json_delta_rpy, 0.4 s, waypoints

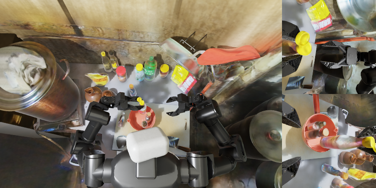R 367 -150 263, 3 69 -73, 100 -5 0, 69. L 375 17 330, 9 -88 -47, -100 -10 -2, 30. Camera 66 9 1380, 34 1 -94, 0 -100 -1

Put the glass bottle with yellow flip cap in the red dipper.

{"right": {"position": {"x": 0.0, "y": 0.2, "z": 0.0}, "rotation": {"roll": 0.1, "pitch": 0.3, "yaw": 0.3}}, "left": {"position": {"x": -2.3, "y": -0.9, "z": -80.2}, "rotation": {"roll": 0.3, "pitch": 0.8, "yaw": 0.3}, "grip": 0.00}}
